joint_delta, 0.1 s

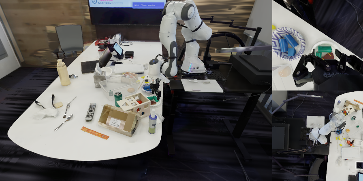R joints 44 43 -2 -138 9 172 6, 308 257 42, -12 -10 -99, -45 89 -4, 86. Camera 416 1377 838, 5 -83 -55, -100 -5 0

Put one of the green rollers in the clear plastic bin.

R487529509513502515494501
